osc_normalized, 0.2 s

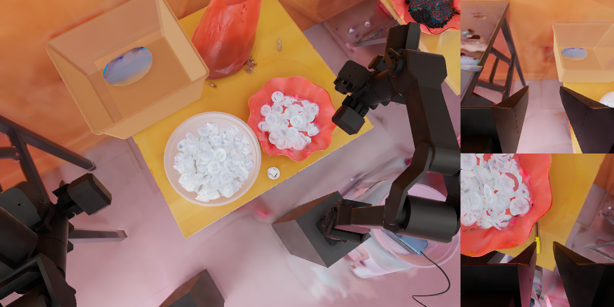R 235 -420 108, 24 -1 -97, 35 -93 10, 21. L 357 221 276, 77 -3 -64, -3 -100 1, 40. Camera 131 -5 796, 22 -13 -97, -54 -84 -1

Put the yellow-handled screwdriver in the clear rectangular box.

[-0.129, -0.045, -0.076, 0.063, 0.045, 0.061, 0.49, 0.000, 0.000, 0.000, 0.000, 0.000, 0.000, 0.04]
